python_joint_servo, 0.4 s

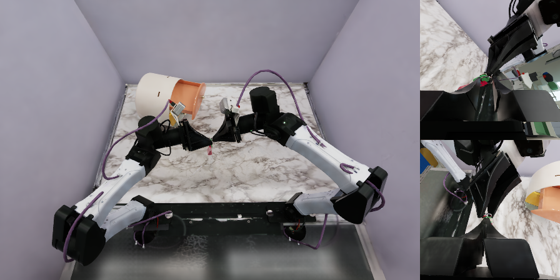R joints 38 79 74 -24 -55 -23, 209 20 301, -10 96 -27, 99 10 -2, 2. L joints -26 60 39 20 51 -47, 208 50 288, 25 -97 -1, -64 -17 75, 30. Camera -113 44 852, 49 -1 -87, -1 -100 0
right.servo_j([0.659, 1.376, 1.298, -0.412, -0.956, -0.407])
right.gripper.move(0.002)
left.servo_j([-0.448, 1.039, 0.682, 0.342, 0.891, -0.824])
left.gripper.move(0.030)

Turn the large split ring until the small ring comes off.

right.gripper.move(0.000)
left.servo_j([-0.446, 1.045, 0.674, 0.350, 0.898, -0.824])
left.gripper.move(0.015)
